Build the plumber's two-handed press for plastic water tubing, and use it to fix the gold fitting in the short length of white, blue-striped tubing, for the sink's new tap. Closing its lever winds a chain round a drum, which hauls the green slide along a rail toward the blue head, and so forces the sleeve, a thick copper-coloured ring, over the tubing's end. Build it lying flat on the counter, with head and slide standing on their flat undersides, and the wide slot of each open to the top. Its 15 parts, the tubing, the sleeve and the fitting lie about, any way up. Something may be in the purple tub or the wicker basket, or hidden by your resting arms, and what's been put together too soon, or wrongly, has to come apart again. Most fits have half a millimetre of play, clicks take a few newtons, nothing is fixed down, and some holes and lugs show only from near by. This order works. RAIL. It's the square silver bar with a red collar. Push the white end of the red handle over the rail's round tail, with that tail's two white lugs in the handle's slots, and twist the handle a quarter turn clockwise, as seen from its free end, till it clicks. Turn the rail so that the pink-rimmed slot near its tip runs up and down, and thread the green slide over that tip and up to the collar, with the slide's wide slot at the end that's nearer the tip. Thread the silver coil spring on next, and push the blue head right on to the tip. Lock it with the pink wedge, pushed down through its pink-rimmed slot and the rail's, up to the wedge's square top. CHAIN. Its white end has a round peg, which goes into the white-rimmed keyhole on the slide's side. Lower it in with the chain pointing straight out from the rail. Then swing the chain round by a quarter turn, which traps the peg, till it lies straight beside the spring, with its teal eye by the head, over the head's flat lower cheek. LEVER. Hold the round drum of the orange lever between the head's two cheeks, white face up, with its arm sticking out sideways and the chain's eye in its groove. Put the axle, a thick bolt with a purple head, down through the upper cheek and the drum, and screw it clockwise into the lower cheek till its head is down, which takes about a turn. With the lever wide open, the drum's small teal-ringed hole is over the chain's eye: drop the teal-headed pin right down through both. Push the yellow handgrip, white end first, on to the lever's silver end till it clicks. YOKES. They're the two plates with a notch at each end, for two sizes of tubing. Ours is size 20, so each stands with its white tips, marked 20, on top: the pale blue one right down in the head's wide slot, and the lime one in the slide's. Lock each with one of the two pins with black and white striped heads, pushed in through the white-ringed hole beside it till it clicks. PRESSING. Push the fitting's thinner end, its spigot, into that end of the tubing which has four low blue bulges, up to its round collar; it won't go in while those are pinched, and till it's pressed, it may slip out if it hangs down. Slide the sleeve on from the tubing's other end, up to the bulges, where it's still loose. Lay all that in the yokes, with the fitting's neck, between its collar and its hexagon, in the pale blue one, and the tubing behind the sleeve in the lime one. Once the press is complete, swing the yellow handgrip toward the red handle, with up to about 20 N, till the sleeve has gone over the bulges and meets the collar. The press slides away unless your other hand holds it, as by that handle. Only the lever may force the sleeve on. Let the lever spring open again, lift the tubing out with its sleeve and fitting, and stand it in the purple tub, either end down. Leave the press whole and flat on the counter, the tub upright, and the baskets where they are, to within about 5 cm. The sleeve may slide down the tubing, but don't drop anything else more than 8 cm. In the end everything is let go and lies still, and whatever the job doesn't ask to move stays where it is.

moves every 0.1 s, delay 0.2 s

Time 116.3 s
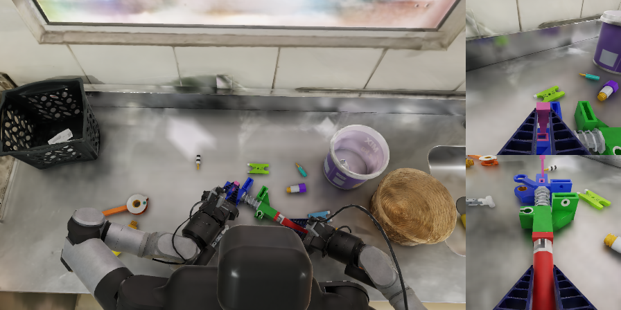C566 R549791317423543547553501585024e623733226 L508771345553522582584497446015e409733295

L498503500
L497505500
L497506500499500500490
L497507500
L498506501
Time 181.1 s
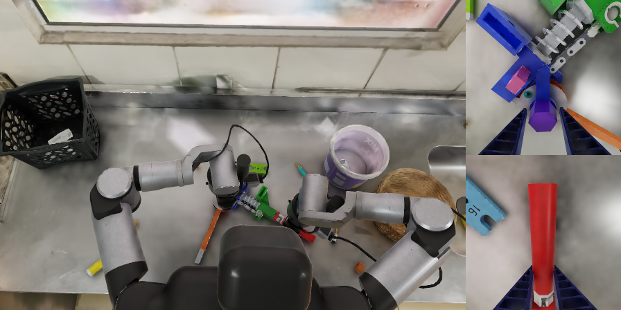C566 R552793316501600499447500415024e614699296 L497785335504600502540500408043e435710317

L499501500500474500500
L499500500499487501500
hold
hold
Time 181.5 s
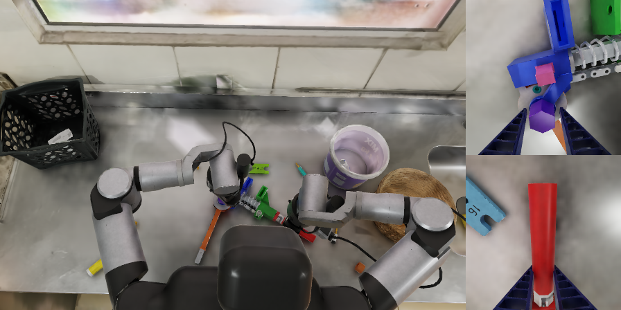C566 R552793316501600499447500415024e614699296 L497785335503600503572500431043e436710317

hold
L499500500500500500460
L499500500500500500460
L500500500500500500470
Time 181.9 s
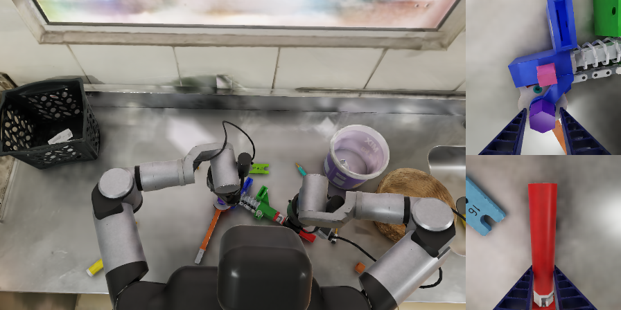C566 R552793316501600499447500415024e614699296 L497785335503600503572500431029e436710317

L500500500500500500473
L500500500500500500473
L500500500500500500473
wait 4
L500500500500510500490
L500500499500520500490
L500500499500533500490
